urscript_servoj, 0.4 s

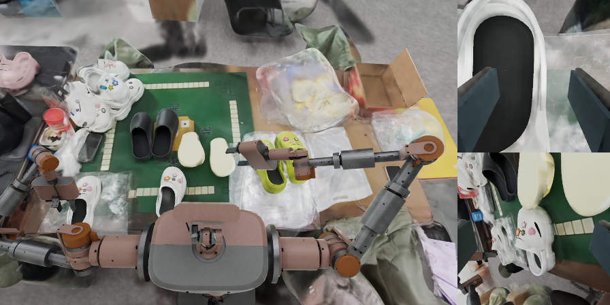R joints 37 60 -29 -126 -105 -19 -45, 381 -77 945, 28 72 -63, -23 -59 -77, 77. L joints 33 13 -46 -113 -101 124 139, 205 616 798, -37 2 -93, -6 100 4, 47. Camera -141 -40 1900, 49 -1 -87, 1 -100 2
servoj([0.6410, 1.0528, -0.5135, -2.1999, -1.8262, -0.3357, -0.7905]) # right
rq_move(2) # right
servoj([0.5769, 0.2257, -0.7997, -1.9641, -1.7675, 2.1564, 2.4215]) # left
rq_move(101) # left

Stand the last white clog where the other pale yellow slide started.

rq_move(0) # right
servoj([0.7154, 0.1496, -0.7461, -2.0154, -1.6921, 1.9859, 2.4770]) # left
rq_move(140) # left
